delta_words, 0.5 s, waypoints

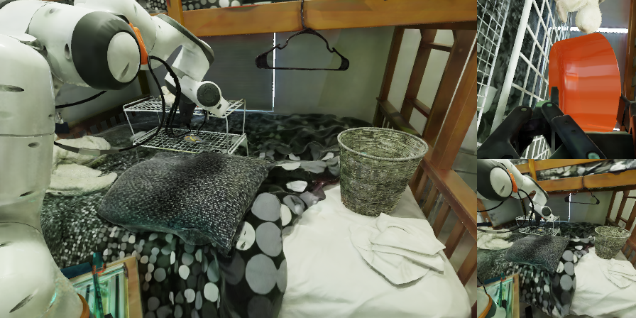R -168 249 1013, -21 26 94, -6 -97 25, 55. Camera 669, -3 48 87, 100 6 0

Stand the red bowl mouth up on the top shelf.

R right 12 up 8 away 20 tipaway 2 cw 1 tipleft 1 close 38
